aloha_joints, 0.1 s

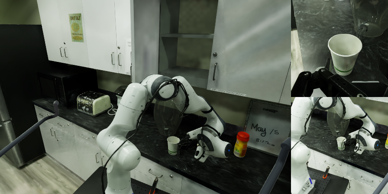R joints -23 26 -27 -125 71 95 27, 466 -195 130, 50 76 -41, 84 -55 -1, 88. Camera -542 -394 841, 84 40 -36, 43 -90 0
[-0.404, 0.448, -0.463, -2.185, 1.245, 1.663, 0.472, 1.00]

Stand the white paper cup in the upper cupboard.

[-0.430, 0.557, -0.442, -2.129, 1.247, 1.621, 0.411, 1.00]
